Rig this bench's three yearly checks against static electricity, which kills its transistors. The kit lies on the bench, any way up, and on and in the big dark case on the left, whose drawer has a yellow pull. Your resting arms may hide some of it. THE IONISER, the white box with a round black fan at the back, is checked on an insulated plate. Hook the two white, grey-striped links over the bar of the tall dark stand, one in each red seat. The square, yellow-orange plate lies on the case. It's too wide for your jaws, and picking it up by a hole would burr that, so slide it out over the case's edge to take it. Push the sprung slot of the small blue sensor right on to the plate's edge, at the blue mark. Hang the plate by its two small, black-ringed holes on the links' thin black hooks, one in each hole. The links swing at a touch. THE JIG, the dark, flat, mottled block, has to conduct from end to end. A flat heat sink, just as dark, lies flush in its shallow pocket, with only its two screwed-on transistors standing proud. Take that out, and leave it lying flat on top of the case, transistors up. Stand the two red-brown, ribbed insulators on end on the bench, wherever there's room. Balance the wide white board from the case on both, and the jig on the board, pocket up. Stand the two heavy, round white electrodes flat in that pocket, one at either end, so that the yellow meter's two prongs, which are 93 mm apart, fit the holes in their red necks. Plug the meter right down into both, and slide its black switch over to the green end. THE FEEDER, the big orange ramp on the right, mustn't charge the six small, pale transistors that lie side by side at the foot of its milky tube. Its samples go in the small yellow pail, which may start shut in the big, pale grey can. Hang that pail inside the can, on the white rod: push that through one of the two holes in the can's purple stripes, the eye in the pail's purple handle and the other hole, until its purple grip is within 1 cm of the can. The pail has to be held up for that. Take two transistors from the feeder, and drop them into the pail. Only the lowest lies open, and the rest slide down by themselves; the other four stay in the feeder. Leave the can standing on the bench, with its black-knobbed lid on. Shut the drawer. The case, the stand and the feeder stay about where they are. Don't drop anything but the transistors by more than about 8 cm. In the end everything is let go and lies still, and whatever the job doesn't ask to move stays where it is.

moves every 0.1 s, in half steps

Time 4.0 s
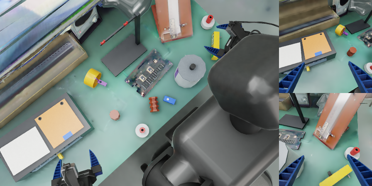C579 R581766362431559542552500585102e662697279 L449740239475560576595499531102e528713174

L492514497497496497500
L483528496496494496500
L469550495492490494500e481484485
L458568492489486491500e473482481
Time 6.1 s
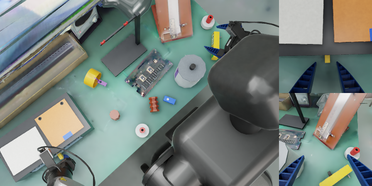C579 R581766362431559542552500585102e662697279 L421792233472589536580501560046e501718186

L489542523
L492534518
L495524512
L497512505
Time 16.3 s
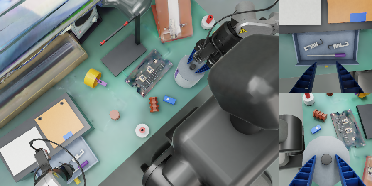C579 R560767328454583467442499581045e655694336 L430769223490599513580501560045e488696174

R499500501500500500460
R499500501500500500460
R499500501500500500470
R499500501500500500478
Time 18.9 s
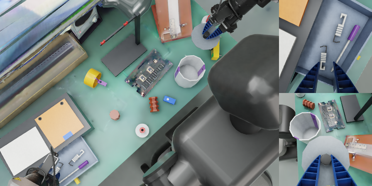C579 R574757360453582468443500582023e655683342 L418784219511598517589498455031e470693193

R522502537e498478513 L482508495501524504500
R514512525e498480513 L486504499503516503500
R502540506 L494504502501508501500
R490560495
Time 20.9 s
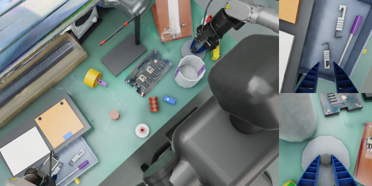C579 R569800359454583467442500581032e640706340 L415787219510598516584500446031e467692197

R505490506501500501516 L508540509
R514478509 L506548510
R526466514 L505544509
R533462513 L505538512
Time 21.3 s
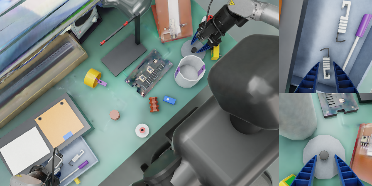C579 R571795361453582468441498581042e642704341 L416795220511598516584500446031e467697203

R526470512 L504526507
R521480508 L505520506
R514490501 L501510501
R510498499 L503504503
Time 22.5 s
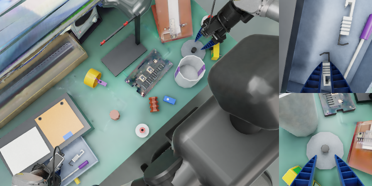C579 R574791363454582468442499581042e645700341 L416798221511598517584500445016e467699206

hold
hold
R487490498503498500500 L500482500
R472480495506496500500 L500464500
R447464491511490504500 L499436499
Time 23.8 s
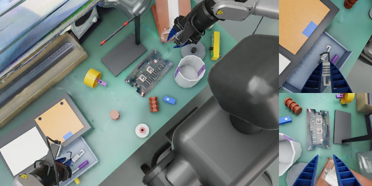C579 R536759351451585482429472564035e634697351 L437773235526591533596479482016e472685184

R412408455520486514500 L599472573508450458490e513484478
R414406451518486514500 L593472581506454455490
R417404448516486515500 L588472585503454452490
R427410450515488516500e435472536 L584470592503456449490
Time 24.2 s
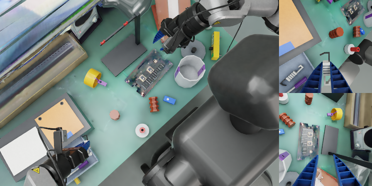C579 R521741342445582488427460556035e622697356 L456767252540578548583447516016e474685182

R436418452512492513500e438462536 L582470596503458449490
R451432463509492510500 L580470600502460448490
R457440466509492510500 L579468601501462446490
R468458475507496507500e466464519 L576466604498466443490
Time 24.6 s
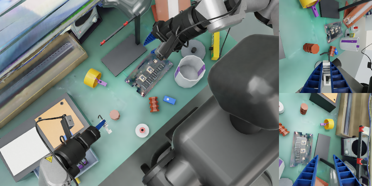C579 R512729334440579490428452551035e613692361 L472761273550560563547420538016e475692184

R474468480504496507500e479456521 L574466605498470440490
R489484494 L568466608497472439490
R495492497 L567466609495474437490
R496496498 L560466610494476439490e515566553
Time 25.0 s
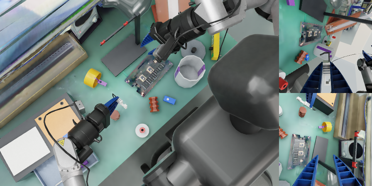C579 R510727333439578490429450550035e611687363 L487755295558537572497412547016e476703193

R496494498e499468511 L558466611494478439490e520568559
R497494500e501464513 L548466615495482437490
R498498504 L544466616494486436490
L536470610492492443490
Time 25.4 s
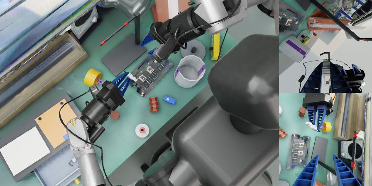C579 R510727333438578490429450549035e611683365 L496748318560514579452427549016e480715208

L530472604495496449490
Re501476507 L520476586497496457490
Re501474507 L517480570495498464490
L511486549497498476490
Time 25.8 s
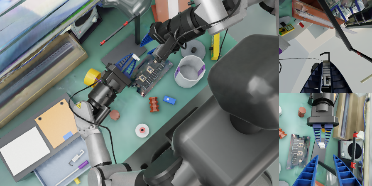C579 R509726333438578491429450549035e611681365 L501745335560499580432446550016e483720223

L509488535500498484490
L503494516501500492490
L500496506
hold
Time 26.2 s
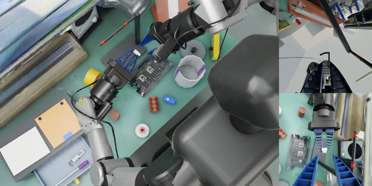C579 R509726333438578490429450549035e611681365 L502744338559496580429450550016e484721227

L499496501
L499496501
L499496501
hold
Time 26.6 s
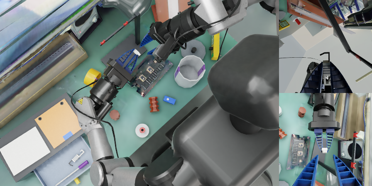C579 R509726333438578490429450549035e611681365 L501744338559496580429450550016e484721227

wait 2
R492514497
R482528495
R475538490
R472542490
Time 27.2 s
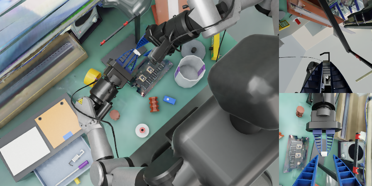C579 R505731332438578491429449549035e608684365 L501744338559496580429450550016e484721227

R481536490
R488526492
R496516496
R500510497
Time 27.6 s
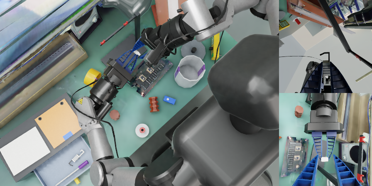C579 R502735331438578491429449549035e605687364 L501744338559496580429450550016e484721227

R503506497499500499466
R503506497499500499466
R503506497499500499481
R501504499499500499486
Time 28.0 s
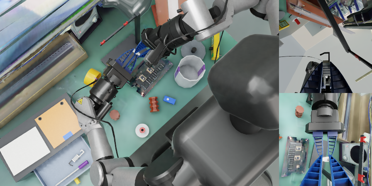C579 R503735331438578490429450549015e605687364 L501744338559496581429450549016e484721227

R501504499499500499486
R501502499500500500486
hold
hold
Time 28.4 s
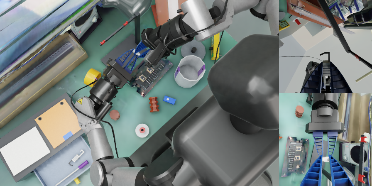C579 R503736331438578490429450549015e605687363 L501744338559496581429450549016e484721227

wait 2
L501498499500500500518
L501498499500500500518
L500500500499500499514
L497506500
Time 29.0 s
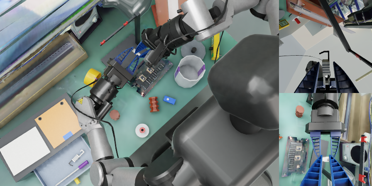C579 R503736331438578490429450549015e605687363 L502743338559495580429450550032e484721227

L497504500
hold
hold
L490502485
L479502470
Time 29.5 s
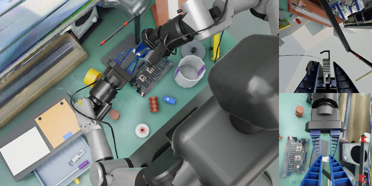C579 R503736331438578490429450549015e605687364 L500744336560496580429450550032e483721226

R498496513492502497490 L463504450500500503500
R496490522482504495490 L456504438501502507500
R487476554474510491490 L461512438500508518500
R483466571465514488490 L474516446503512527500
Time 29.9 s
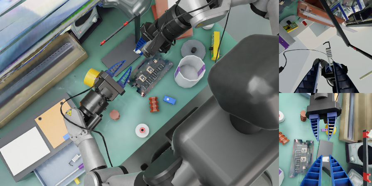C579 R503735335444580478427465558015e605685364 L494746324563501577436444553032e479717220

R479460582463516485490 L478522442503520540500
R482460582461516483490 L480528435502526551500
R480464568468514485490 L477530429502532557500
R481470557475512487490 L481530424505536557500
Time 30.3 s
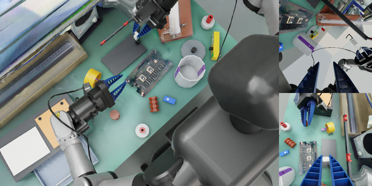C579 R501729349452579462430491571015e599681365 L490752310573525564473425560032e472710216

R485474537482508492490 L477528422505538557500
R487478528488506495490e474468504 L480530419504542555500
R492484512493502498490e488468505 L475526421504544553500
R495492512 L475526421504546550500e467438487
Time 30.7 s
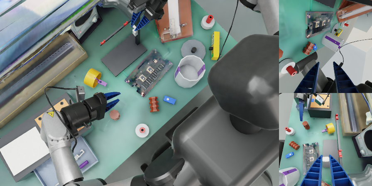C579 R500727353454577457432500574015e594676366 L485758293574553542524422558032e466700212

R497494505 L470524420503548548500e468436488
R496492504 L467526417500550548500
R496492504e502478506 L462526421500552545500
R497492503e502474506 L458526422500554543500
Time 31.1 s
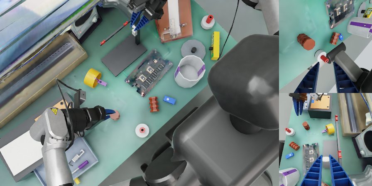C579 R499727353453577457432500574015e594675366 L477764275562577516567437539032e462689210

R501498507 L452526425502554541500e485450492
L448526423500556540500e487448488
L442528423498556540500
L442528428496558538500
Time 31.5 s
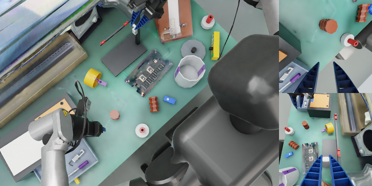C579 R500726353453578457432500574015e594673366 L466771259539592495592462505032e460681207

L440530433495558537500
Re503480503 L439532437492558536500
Re503480503 L436534439488556535500
R501500504 L437534444485556532500e496488504
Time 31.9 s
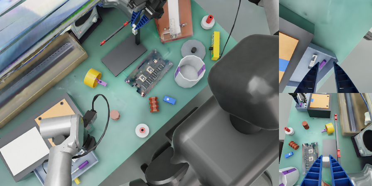C579 R499726354453578457432500574015e595671367 L452778246507597478593486466032e460679206

L441532451484552530500e495492507
L445528455483548529500
L457524466487540522500
L468522472490532516500
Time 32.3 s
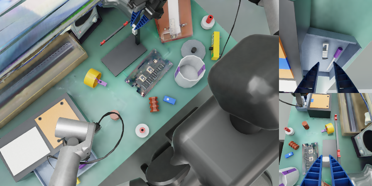C579 R499726353453577457432500574015e595671367 L440783238479593470579498439032e459679206

L479518479492522512500
L490514485494516508500
Re503486503 L498506494498508504500
Re501488501 L503502497
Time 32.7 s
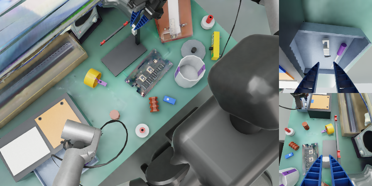C579 R499726353453577457432500574015e595670367 L438785235472591470573500432032e460681206

R503502503
hold
hold
hold
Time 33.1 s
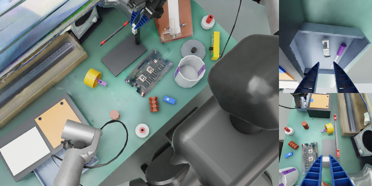C579 R499726354453577458432499574015e594670367 L438785235472591470573500432032e460680206

R491502508
R482500519
R479498519
R479496516
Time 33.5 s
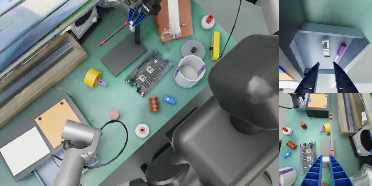C579 R497727357453577457432500574015e591670366 L438785235472591470573500432032e460680206

R482496516
R482496516
R483498505
R483498496
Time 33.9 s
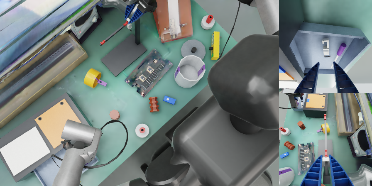C579 R494727359453577457433500574015e587670365 L438785235472591470573500432032e460680206

R485498489e490486498
R484498488e492486499
R492504494
R493506495
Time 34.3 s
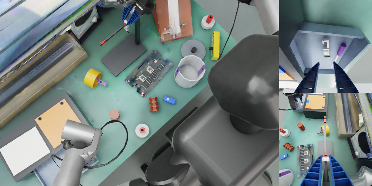C579 R491727358453577457433500574015e585668365 L438785235472591470573500432032e460680206

R496510496
R497512497
R500510500
R503508500
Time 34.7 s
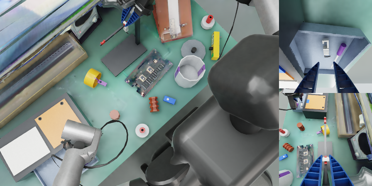C579 R491728357453577457432499573015e585669365 L438785235472591470573500432032e460680206

R503508500
R501506501
R501506501
R503506500
R503506500
R501506501
hold
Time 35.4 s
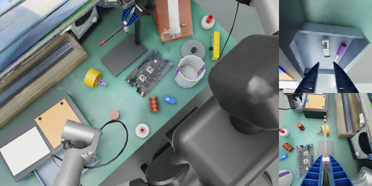C579 R491728357453577457432500574015e585669365 L438785235472591470573500432032e460681206

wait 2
R500500500500500500516 L496512496
R500500500500500500516 L492524491
R505488503500500500512 L490538485
R509476508 L490544485
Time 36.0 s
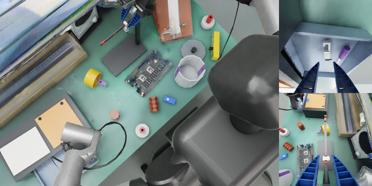C579 R492728358454578457432500574029e585669365 L436790234471591470573501432032e460683206

R515460514 L491542484
R515448516 L492536485
R508450515 L495528488
R504462510 L496520490
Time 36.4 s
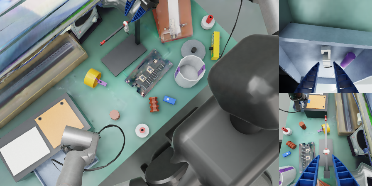C579 R495722361454578457432501574029e587666366 L434797231471591470573501432032e461687207

R501474504 L499510496
R497482503e503482500 L500504497
R496486498e501484501 L501502499499500499468
R497488503 L500502497499500499468
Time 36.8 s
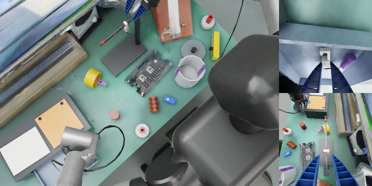C579 R496721361454578457433501574029e588664366 L434798231472591470573500432017e461687207

R496488501 L500502500500500500482
R496488501 L501500501500500500486
R497492500 L501500501500500500486
R499494499 L501500501500500500486
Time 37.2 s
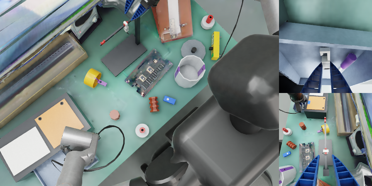C579 R495720361453577457432500574029e588664366 L434798231472591470573500432015e461687207

R500496500 L501500501
hold
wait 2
L500482500
L500462500
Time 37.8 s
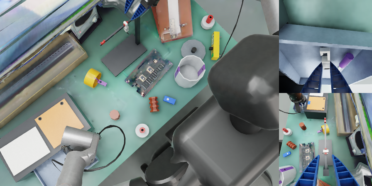C579 R495720361453577457432500574029e588663366 L435796231472591469573499432015e461685206

L494432500
L494410505
L499408520502500496490
L507416532505500490490
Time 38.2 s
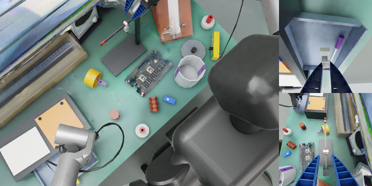C579 R495720361453577457432500574029e588663366 L436779232475592469573497432015e460675204

L519426558511498482490
L529432576511498477490
L536436599516498470490
L540438609519498467490
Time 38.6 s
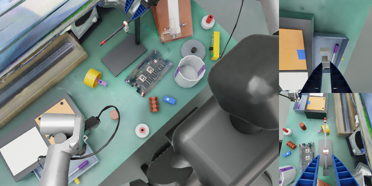C579 R495719361453577457432500574029e588663366 L445766248496597477572487432015e458670207

L542446615523498466490
L547452616525498465490
L547458616528498465490
L546462619532498464490e495506542
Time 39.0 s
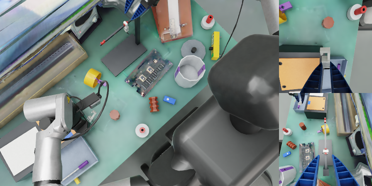C579 R495720361453577457432500574029e588663366 L456757272523597496568481429015e457672215

L545462618533496465490e496506541
L542458615533498468490
L545456618537498467490
L544452619540496467490
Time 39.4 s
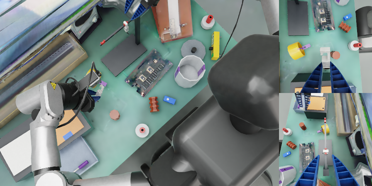C579 R495720361453577457432500574029e588663366 L466748297546586520564483425015e457676223

L541458616540494467490
L541464619543494467490
L537472614544492469490
L533478607543490470490
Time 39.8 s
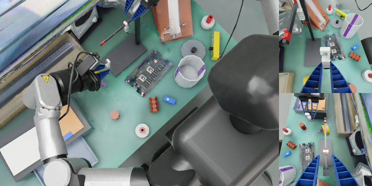C579 R495720361453577457432500574029e588663366 L475741321563562547564493423016e459686230

L524486588534492475490
L520488573530492479490
L511490552522494486490
L506496534513496491490
